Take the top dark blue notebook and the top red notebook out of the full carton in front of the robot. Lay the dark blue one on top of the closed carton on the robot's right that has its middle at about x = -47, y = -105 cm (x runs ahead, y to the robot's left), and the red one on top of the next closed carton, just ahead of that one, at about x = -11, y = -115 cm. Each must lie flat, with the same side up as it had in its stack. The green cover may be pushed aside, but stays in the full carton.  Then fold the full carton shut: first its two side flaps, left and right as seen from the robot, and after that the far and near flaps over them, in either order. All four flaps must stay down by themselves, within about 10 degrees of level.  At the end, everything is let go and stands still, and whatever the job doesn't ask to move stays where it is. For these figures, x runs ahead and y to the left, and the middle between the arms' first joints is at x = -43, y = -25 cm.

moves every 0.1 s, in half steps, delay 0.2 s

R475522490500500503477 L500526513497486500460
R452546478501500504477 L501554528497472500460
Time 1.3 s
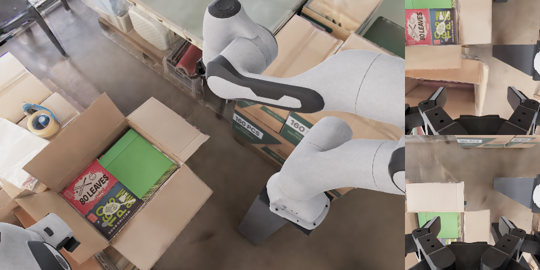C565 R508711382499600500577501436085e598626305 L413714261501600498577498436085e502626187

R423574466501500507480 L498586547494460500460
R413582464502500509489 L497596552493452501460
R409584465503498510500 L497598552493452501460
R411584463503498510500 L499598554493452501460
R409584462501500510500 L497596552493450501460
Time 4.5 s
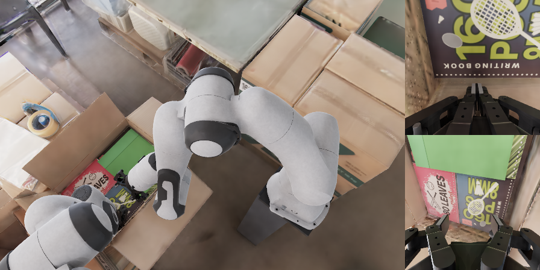C565 R423801330449586496571539442062e502661339 L419827301516598486564500577001e428664264

L500520500
L498518501
L500520503
L498512501
L498504501
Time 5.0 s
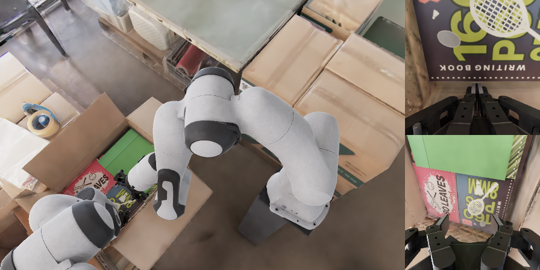C565 R423801330449586496571539442062e502661339 L420832300516598486563501577001e428668266

hold
hold
L494500505
L488498510
L485498513
L486500512
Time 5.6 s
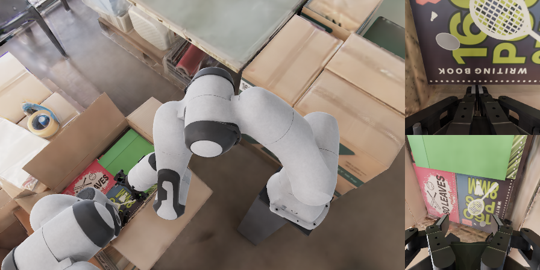C565 R423801330449586496571539442062e502661339 L419833301516598486564501577001e427669267

L488502510
L485502513
L485502516
L483502517
L483502517
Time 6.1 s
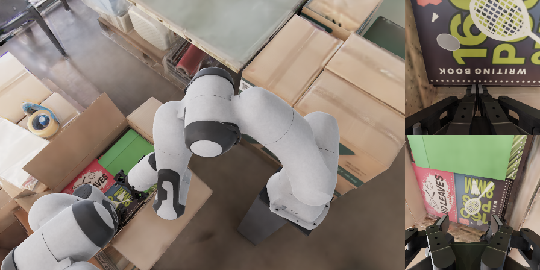C565 R423801330449586496571539442062e502661339 L417833302516597485564501577001e427670267

L482502516
L482502516
L482502516
L482502516
L482502516
L482502516
L482502516
L483498514
L486492512
L485482513
L485472513
L484468512
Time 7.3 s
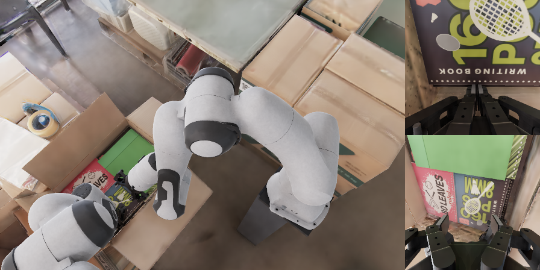C565 R423801330449586496571539442062e502661339 L417832303517597484564501577001e427669266

L482470510
L484472512
L484472512
L482472513
L482472513
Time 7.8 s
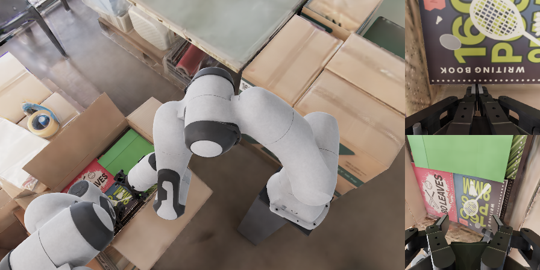C565 R423801330449586496571539442062e502661339 L416825303517597485564501577001e429664264

L480474514
L480472514
L479474515
L479474515
L477476517
